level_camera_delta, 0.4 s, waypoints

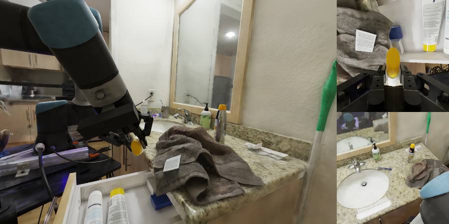R -76 138 354, 26 82 52, -92 37 -12, 21. Camera 234, 1 13 99, 100 -5 0

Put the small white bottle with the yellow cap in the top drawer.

R470574451509497492479
